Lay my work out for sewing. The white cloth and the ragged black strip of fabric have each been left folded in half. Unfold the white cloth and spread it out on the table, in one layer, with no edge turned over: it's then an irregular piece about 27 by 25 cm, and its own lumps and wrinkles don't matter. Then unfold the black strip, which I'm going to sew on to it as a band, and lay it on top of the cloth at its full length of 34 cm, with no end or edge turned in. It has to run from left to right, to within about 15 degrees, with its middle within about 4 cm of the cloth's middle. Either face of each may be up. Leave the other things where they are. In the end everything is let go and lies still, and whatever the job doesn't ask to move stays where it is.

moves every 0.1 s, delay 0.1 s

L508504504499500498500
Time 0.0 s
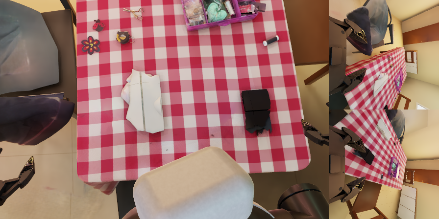C578 R614727301458559569585500552093e596707188 L395726270519556581597500477092e445708166

L516508509498500497500
L529513517497500495489
L538517522496500492489e497499500
L546519525496501491483e494500502
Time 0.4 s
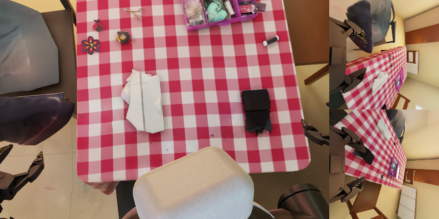C578 R614727301458559569585500552093e596707188 L402730274521558579597493479088e446709167

L547522524494502491488
L549521526495502490485
L548520528496501491489
L549520527495501491485
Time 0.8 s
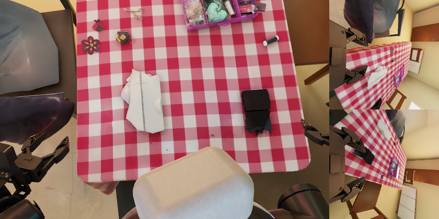C578 R614727301458559569585500552093e596707188 L420740284529561574596479480070e444711171

L550520527495501490489e500511523
L548519528496501491485e503511524
L546521526495501491489
L549521527495500490485
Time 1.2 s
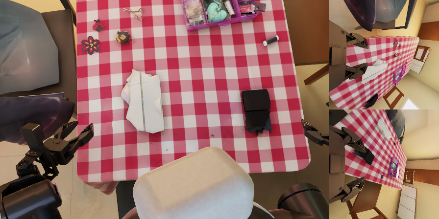C578 R614727301458559569585500552093e596707188 L439749294537562569592465482054e446716180

L548521527495500490490
L545518525496501490487e513508527
L541517523496500492491e511506524
L529514516496500494491
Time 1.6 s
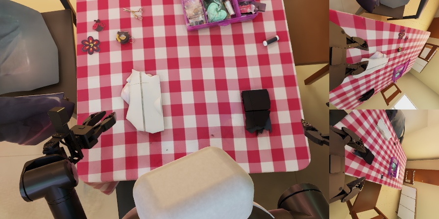C578 R614727301458559569585500552093e596707188 L457757305545561565587452486038e452720192

L523508511498501495495
L510504506
L504501503
hold
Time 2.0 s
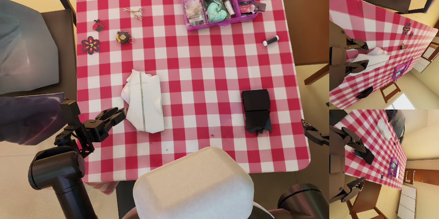C578 R614727301458559569585500552093e596707188 L464760308548561563584447487032e455721196

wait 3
L504506501
L507512501
L510517499
L510517499
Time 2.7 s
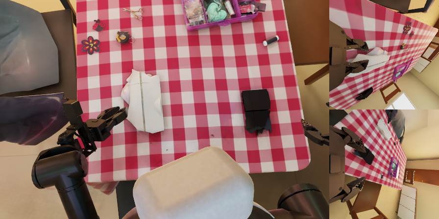C578 R614727301458559569585500552093e596707188 L465763309548560564584448486032e455721196

L510516499e492498492
L509515499e488498491
L501511497499500501467
L501504497499500500467
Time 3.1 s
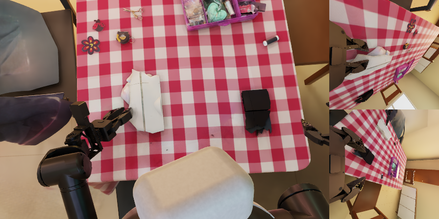C578 R614727301458559569585500552093e596707188 L469769310548560564584447487027e454721194

L501501499499500500478
L500501499500500500491
L500500500500500500491
L501500499500500500491
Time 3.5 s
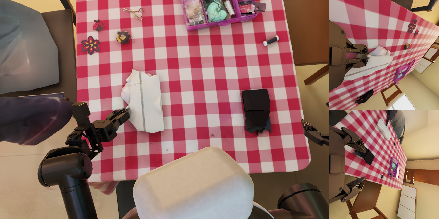C578 R614727301458559569585500552093e596707188 L469769310548561564584448487009e454721193

hold
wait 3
L501491500498498500491
L502481500497496501491
L506466503497493502491
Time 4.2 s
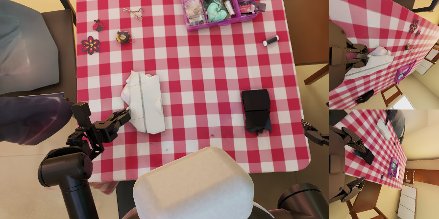C578 R614727301458559569585500552093e596707188 L469768308546563563585448490009e455721194

L511459504497491503491e507502512
L518457506498490504491
L521460504498488505491
L533460503496488505491
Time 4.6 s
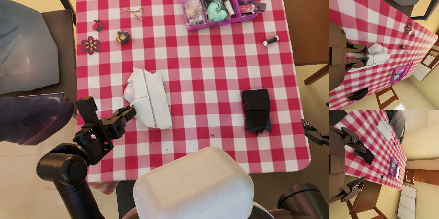C578 R614727301458559569585500552093e596707188 L475755310536567565587451502009e459722198

L545460502495488504491
L555467501493490505491
L563473501492493506491
L568485501493497506491e504501530
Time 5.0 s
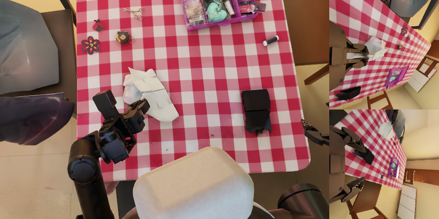C578 R614727301458559569585500552093e596707188 L487744312520574565589459520009e461722201

L565496503495502506491e501500532
L552509502494502508491
L551515503495502508491
L547523503495501508491e501496533
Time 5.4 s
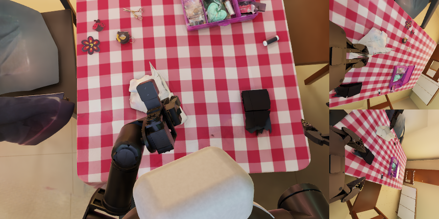C578 R614727301458559569585500552093e596707188 L509743313510581558592470525009e463722214

L543529503496501509491e498494536
L533534503498501511491
L528537501499501511491
L524535500499501509491
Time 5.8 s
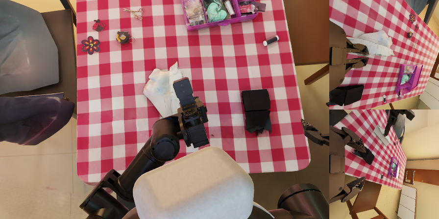C578 R614727301458559569585500552093e596707188 L525755315499584554595483528009e464719226

L517531500499502509491
L511524501500502507491
L508524498499502506491
L504517497499501503491
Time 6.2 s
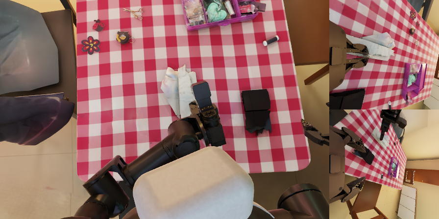C578 R614727301458559569585500552093e596707188 L531764316491583555596492528009e465716236

L501515494498502502491
L500515492497502501491
L499515492497502501491
L499515492497502501491
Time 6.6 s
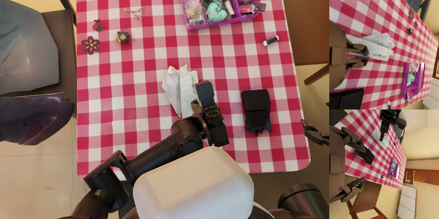C578 R614727301458559569585500552093e596707188 L532764317490582556596493527009e465715239

L499515492497502501491
L499515492497501501491
L499515492497501501491
L499515492497502501491
L499515492497502501491
L499515492497502501491
L499515492496502501491
L499515492496501501491
L499515492497501500491
L499515492497501501491
L499515491497502501491
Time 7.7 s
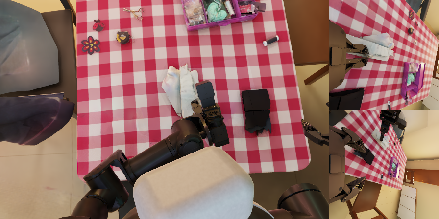C578 R614727301458559569585500552093e596707188 L532764317490582556596493528009e465715239

L499515491497502501491
L498508493497502501491
L497501494497502501491
L492496496497501501491
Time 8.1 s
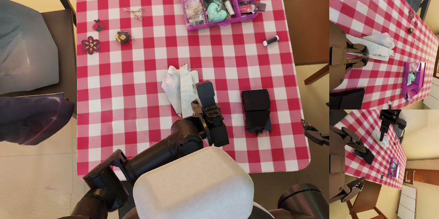C578 R614727301458559569585500552093e596707188 L532764317490582556596494527009e465715239

L487491499
L482493500
L479496499
L479498499
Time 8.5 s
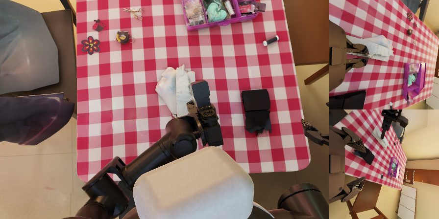C578 R614727301458559569585500552093e596707188 L527762316490583554597495525009e464717234

L481499499
L487500500
L494500501
L498500501
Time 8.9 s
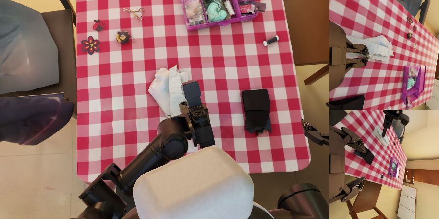C578 R614727301458559569585500552093e596707188 L522761315490584554597495526009e463719230

L498500501
L498500501
L498500501
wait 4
L499500500500500500523
L500500500500500500523
L500500500500500500519
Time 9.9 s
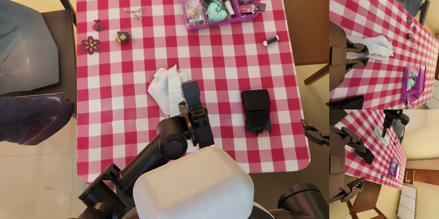C578 R614727301458559569585500552093e596707188 L521761315490584554596495526018e463719229

L500500500500500500508
hold
hold
hold
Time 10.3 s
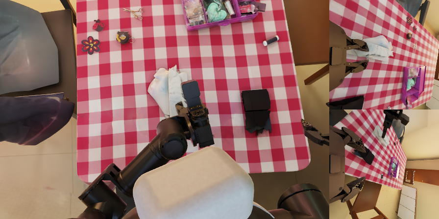C578 R614727301458559569585500552093e596707188 L521761315490584554596495526031e463719229

hold
R491503503499501501500 L498490501501501497500
R482506507498503502500 L495479502502502495500
R466510512497504503488 L483478507504502492500
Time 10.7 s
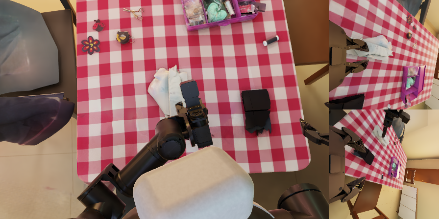C578 R612728302458559569586501551093e596708188 L521759315493584554597493524031e461719229

R456513516497505503488e495500497 L475483510504503489500
R447514518497505504481e497501499 L462491513504503489494
R444517516495504505487 L458495515505504488494
R442515518496504505484 L456503515505503488490e443491485
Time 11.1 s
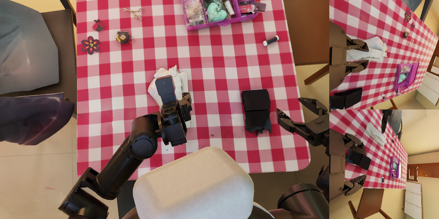C578 R596734308462561569590508542077e593709189 L512753319510580559595475517029e448719225

R443514520496505505489 L457507514505503489492e448489483
R442514520496505506484e485514521 L464518510504503491486
R442513520497505505488e481513522 L471527507503502492489
R444513518496505505483 L479529503502501495489
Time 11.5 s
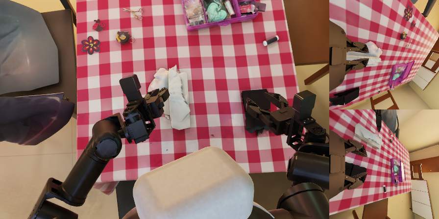C578 R574742316465564569593516532059e586715197 L498757325528572564590457509016e430715218

R443513520496505506488 L483525502501501497494
R443514521496506505484 L492513500
R444515518495506505489 L494505501
R445515515494505505490
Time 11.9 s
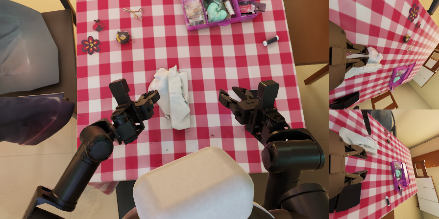C578 R552748324468566568595524521041e578719206 L493765325532570564588454507006e425714215

R446515514493504505494
R449513510492503504500
R453511508491503503500
R464507506494502503500
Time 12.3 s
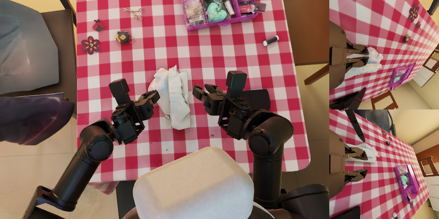C578 R531754328469572562594531511033e575721216 L493765325532570564588454507006e425714215

R474505504496501502500
R487503502
R494500501
hold
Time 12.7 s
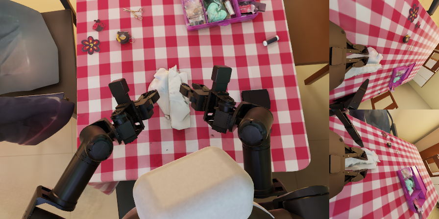C578 R522756330468574559594534508033e573721222 L493765326531570564588454507006e425714215

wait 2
R497506500500500503500 L500504500
R494512499500500506500 L501508500
R496519496499500505500e524498494 L502511499
R495520495499499505500e527498496 L504511497
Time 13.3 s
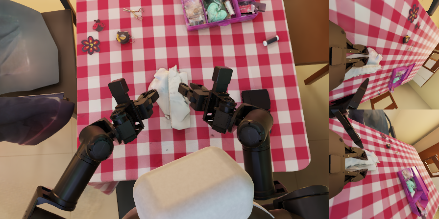C578 R520758330464572560591540507033e575721221 L492766326531569565588453507006e426714215

R495520495498498505500 L504511497
R495518495498499505500 L504512497
R498510498499500503468e513498499 L503508497
R501506498500500500468e512498501 L503504497
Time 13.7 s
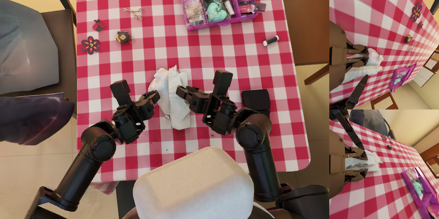C578 R518764329458569558588547508028e582721219 L493770326531569565588453507006e427714215

R501502499500500499478 L503502498
R500502498499500499489 L502502497
R500502498500500500489 L501502498
R500502499500500500489 L501501498
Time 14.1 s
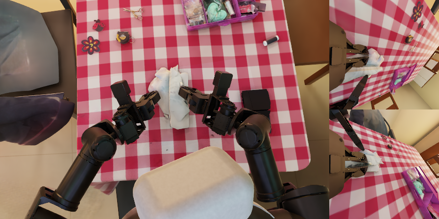C578 R518765329458569558588547507012e584720220 L493770326531570565588453507006e427715215

R501502498 L501501498
L501501498
hold
hold
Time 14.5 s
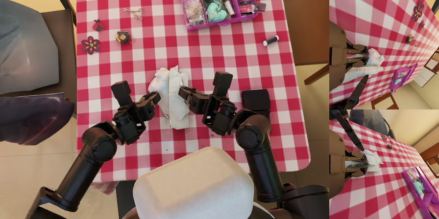C578 R518765329458569559588547507012e584720219 L494770326532570564588453507006e427715215

hold
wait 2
L500502500
L500503500
L500504500
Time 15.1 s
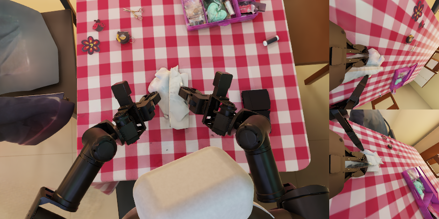C578 R518765329458569558588547507012e584720219 L494771326531570564588454507006e427715214

L500503500
hold
hold
hold
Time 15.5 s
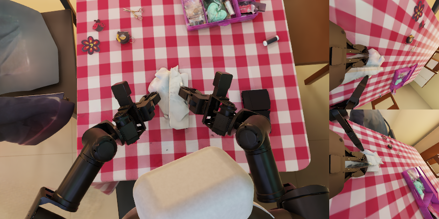C578 R518765329458569558588547507012e584720219 L494771326531570564588454507006e427715214

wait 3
R501496500501500495490 L500501500
R502492500502500490490 L500503500
R502487502503500487490e506500513 L500503500
R501483504504500486490e508499518
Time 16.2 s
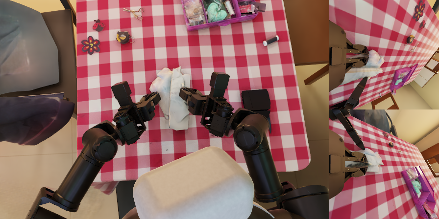C578 R520764328466573559592537507011e583720220 L494772326532570564588453507006e427715214

R504478505505500486490
R505474504505500487490
R513471506505500490490e509498517
R519470507504500492490e518496518
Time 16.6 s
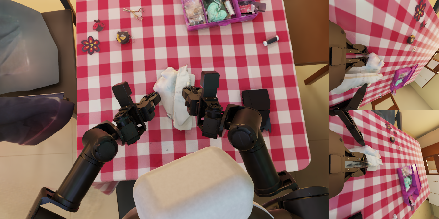C578 R525758328483577562599515508011e585720226 L494772326532570564588453507005e427715214

R530478509504500494490
R531484509503499498490
R529493506
R521498505501501502490
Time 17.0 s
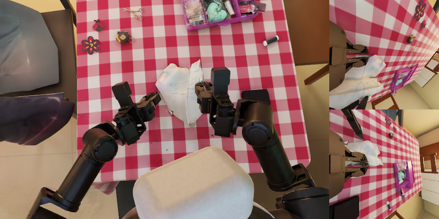C578 R537752330489576564599507509011e593718229 L494772326532570564588453507005e427715214

R509499503
R503497502e507498501
R498496502501500501492e504498503
R497496502501499501492
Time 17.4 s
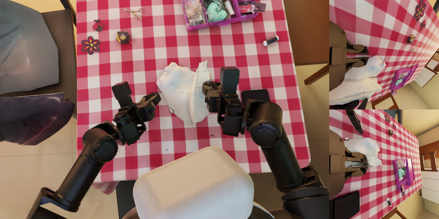C578 R541753330489576564599508508010e598717228 L494772326532570564588453507005e427715214

R496495503501500501492
R496495503
R496497502
R498498501
